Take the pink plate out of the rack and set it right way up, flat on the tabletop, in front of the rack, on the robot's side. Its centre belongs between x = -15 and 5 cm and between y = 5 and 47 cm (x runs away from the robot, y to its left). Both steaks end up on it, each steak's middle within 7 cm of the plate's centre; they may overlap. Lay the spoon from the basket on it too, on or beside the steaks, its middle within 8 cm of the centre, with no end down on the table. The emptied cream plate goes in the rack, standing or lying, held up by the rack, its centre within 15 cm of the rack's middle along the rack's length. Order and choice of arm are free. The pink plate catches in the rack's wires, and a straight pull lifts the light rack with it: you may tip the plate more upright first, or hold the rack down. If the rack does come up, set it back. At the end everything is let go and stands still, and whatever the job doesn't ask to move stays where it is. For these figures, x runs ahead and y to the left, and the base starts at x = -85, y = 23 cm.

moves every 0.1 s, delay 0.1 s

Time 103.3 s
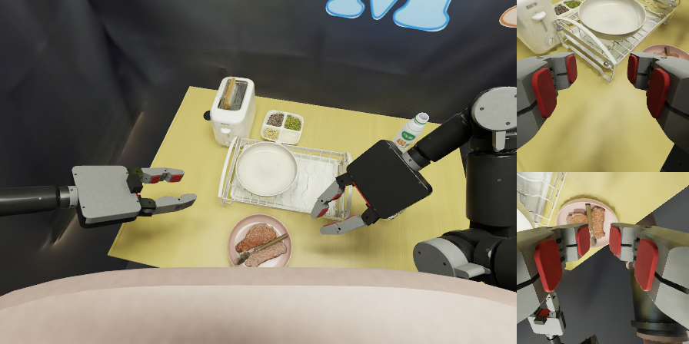C561 R542663295445580476541501409031e595607267 L447663322567564537550499413077e341585236 E500562

hold
hold
hold
hold
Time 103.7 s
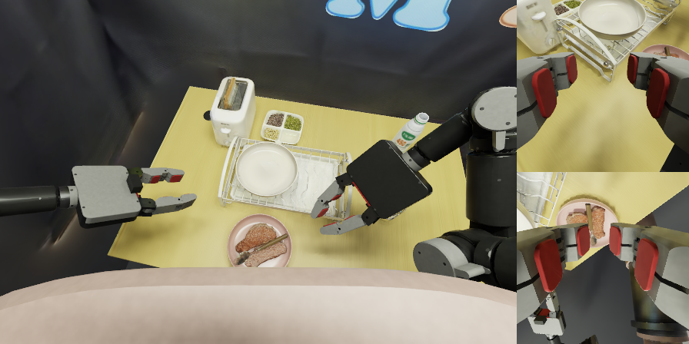C561 R542663295445580476541501409031e595607267 L447663322567564537550499413077e341585236 E500562

hold
hold
hold
hold
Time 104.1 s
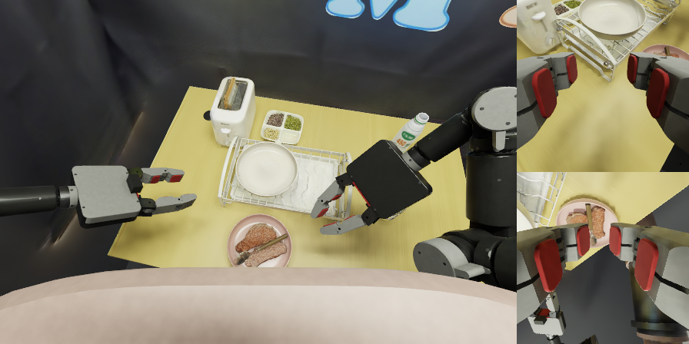C561 R542663295445580476541501409031e595607267 L447663322567564537550499413076e341585236 E500562

hold
hold
hold
hold
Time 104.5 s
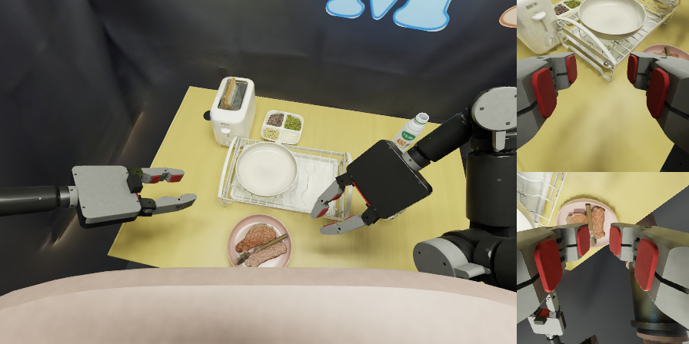C561 R542663295445580476541501409031e595607267 L447663322567564537550499413076e341585236 E500562

hold
hold
hold
hold
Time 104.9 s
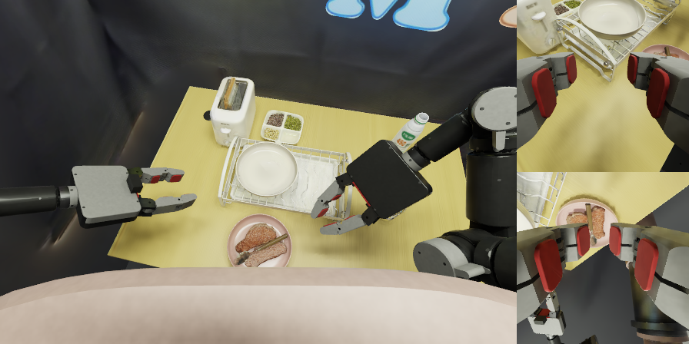C561 R542663295445580476541501409031e595607267 L447663322567564537550499413076e341585236 E500562

hold
hold
hold
hold
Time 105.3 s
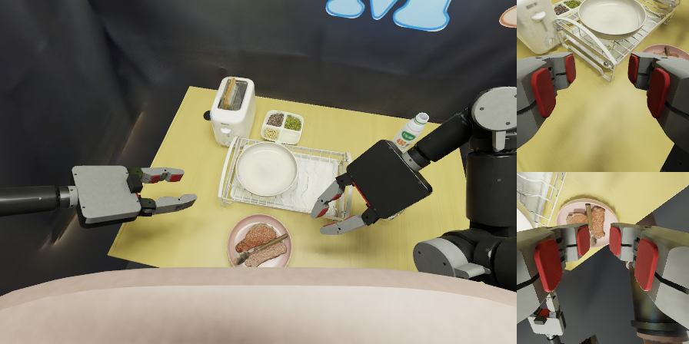C561 R542663295445580476541501409031e595607267 L447663322567564537550499413078e341585236 E500562

done
